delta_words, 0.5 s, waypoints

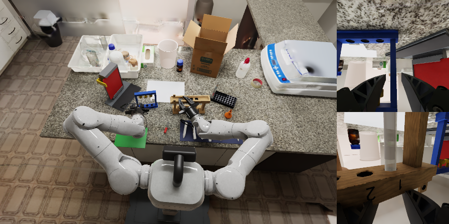R 101 927 701, -51 -8 86, -86 0 -51, 31. L -195 976 685, -15 42 90, -99 0 -16, 37. Camera 1079, 1 84 54, 100 -1 0

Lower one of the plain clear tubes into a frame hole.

R right 51 down 3 near 50 tipnear 6 cw 2 tipright 2 open 1 L right 0 close 1
